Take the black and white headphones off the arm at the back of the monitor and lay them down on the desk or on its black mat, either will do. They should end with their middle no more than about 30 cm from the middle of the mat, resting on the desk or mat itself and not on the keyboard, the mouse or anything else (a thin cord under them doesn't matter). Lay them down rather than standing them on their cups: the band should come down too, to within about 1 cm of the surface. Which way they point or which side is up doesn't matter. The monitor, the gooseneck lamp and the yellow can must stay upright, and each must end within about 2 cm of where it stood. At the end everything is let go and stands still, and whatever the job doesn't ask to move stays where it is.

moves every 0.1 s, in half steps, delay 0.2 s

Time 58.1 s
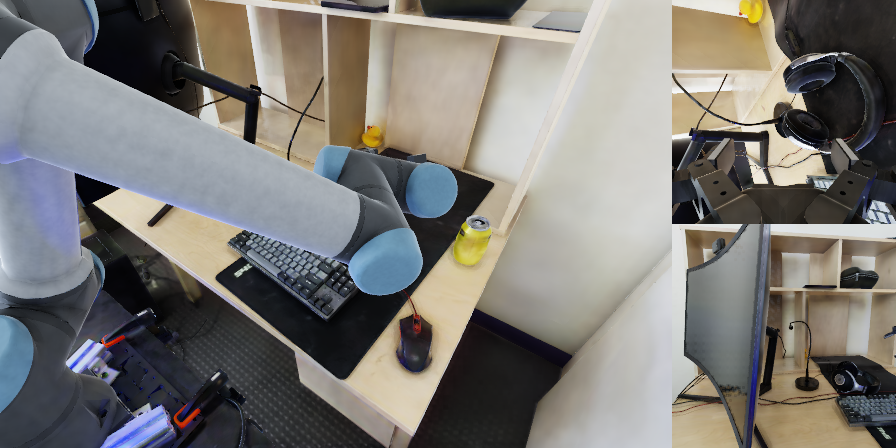C541 R511603402471550582516587453085

hold
hold
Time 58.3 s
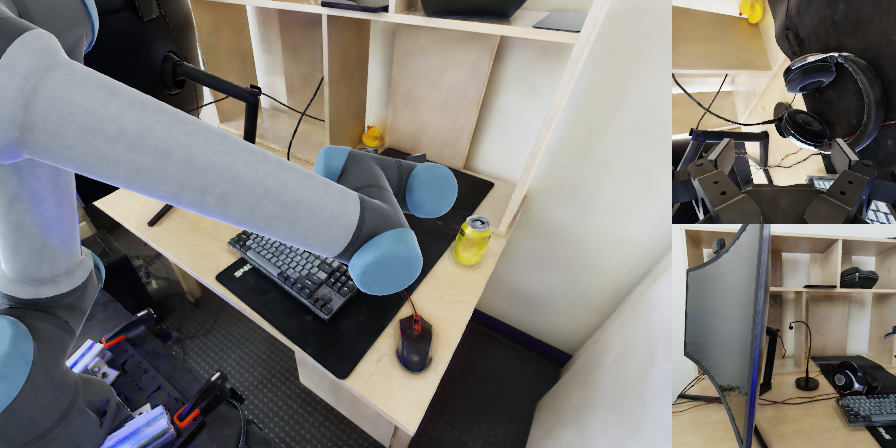C541 R511603402471550582516587453085

hold
hold
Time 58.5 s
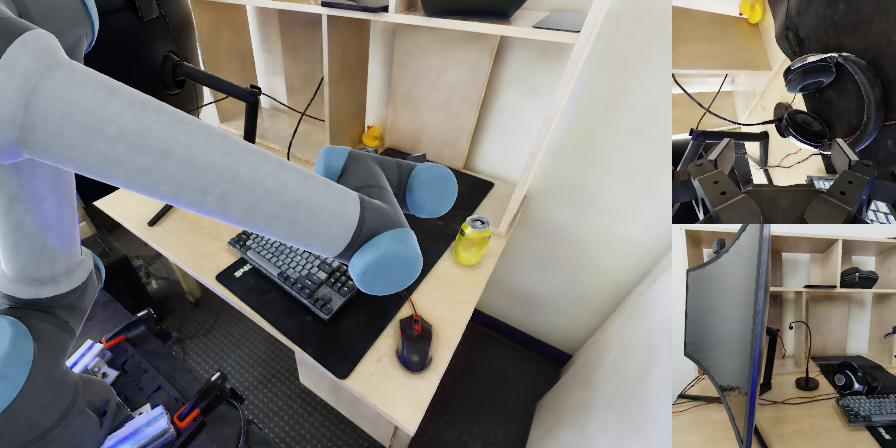C541 R511603402471550582517587453085

hold
hold
